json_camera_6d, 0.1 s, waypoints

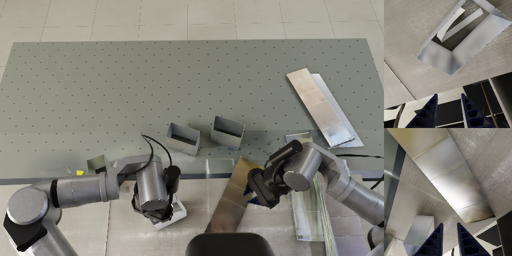R 179 225 1029, -32 43 84, 50 83 -24, 19. L -122 279 992, -7 52 85, 93 34 -13, 30. Camera 1174, 0 -46 -89
{"right": {"position": [0.179, 0.225, 1.029], "rotation": [0.801, -0.348, 0.487, 0.504, 0.831, -0.235], "gripper": 0.019}, "left": {"position": [-0.122, 0.279, 0.992], "rotation": [0.354, -0.788, 0.503, 0.933, 0.336, -0.130], "gripper": 0.030}}

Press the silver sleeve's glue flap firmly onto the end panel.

{"right": {"position": [0.179, 0.225, 1.030], "rotation": [0.802, -0.354, 0.481, 0.510, 0.826, -0.242], "gripper": 0.020}, "left": {"position": [-0.130, 0.270, 1.009], "rotation": [0.582, -0.641, 0.500, 0.803, 0.548, -0.232], "gripper": 0.029}}
